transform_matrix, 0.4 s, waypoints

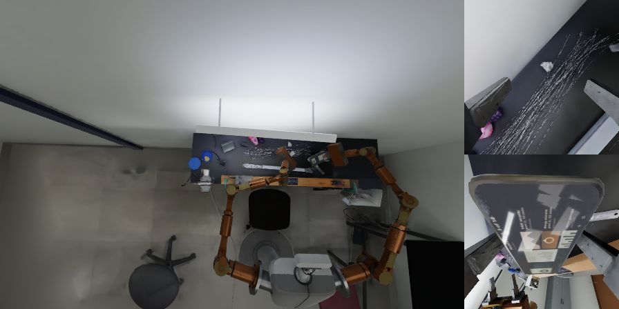R 681 -315 110, 3 41 -91, -88 -43 -22, 77. L 701 -38 138, 59 -34 -73, -71 -66 -26, 79. Camera 456 387 1507, 15 -1 -99, 3 -100 2
right matrix: 0.483 -0.875 0.029 0.681 -0.804 -0.431 0.410 -0.315 -0.346 -0.221 -0.912 0.110; gripper: 0.077
left matrix: 0.390 -0.708 0.589 0.701 -0.673 -0.655 -0.343 -0.038 0.628 -0.263 -0.732 0.138; gripper: 0.079

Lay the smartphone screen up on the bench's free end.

right matrix: 0.340 -0.940 -0.025 0.667 -0.875 -0.326 0.357 -0.428 -0.344 -0.100 -0.934 0.094; gripper: 0.062
left matrix: 0.427 -0.697 0.576 0.739 -0.539 -0.708 -0.457 -0.060 0.726 -0.115 -0.678 0.088; gripper: 0.075
